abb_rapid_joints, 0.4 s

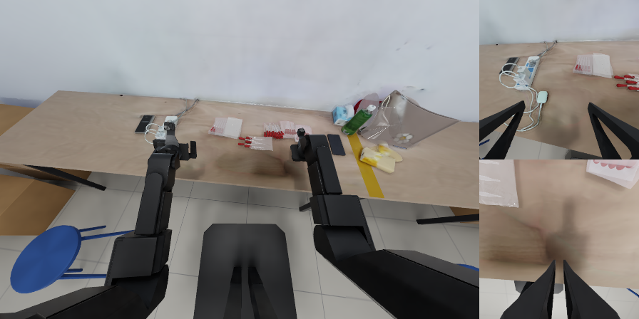R joints -14 5 0 -83 -5 1 86, 544 -238 87, 18 -1 -98, 0 -100 1, 12. L joints -2 -10 2 105 2 0 -47, 552 274 197, 84 9 -54, 3 -99 -13, 99. Torso joints 16. Base. Camera 219 25 643, 50 1 -87, 1 -100 -1
T_ROB_R: MoveAbsJ [-13.8,5.4,0.0,-82.7,-4.7,0.9,86.2], vmax, fine, tool0;
T_ROB_R: g_MoveTo 12.3;
T_ROB_L: MoveAbsJ [-1.6,-9.6,2.3,105.5,2.3,0.2,-47.1], vmax, fine, tool0;
T_ROB_L: g_MoveTo 98.9;
Set_torso [15.8];
Set_base [0.0,0.0,0.0];

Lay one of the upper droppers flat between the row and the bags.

T_ROB_R: g_MoveTo 11.9;
Set_base [19.3,3.4,0.2];
